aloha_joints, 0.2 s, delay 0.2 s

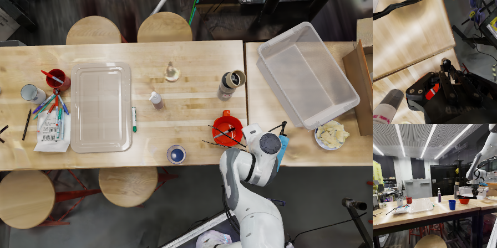R joints -3 -6 -48 -147 -5 143 -84, 281 -344 100, 0 0 -100, -60 80 0, 22. Camera 349 -83 1401, 12 -7 -99, -50 -86 0
[-0.051, -0.103, -0.844, -2.567, -0.088, 2.503, -1.467, 0.25]

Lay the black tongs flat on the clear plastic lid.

[-0.096, -0.244, -0.794, -2.522, -0.218, 2.344, -1.368, 0.00]
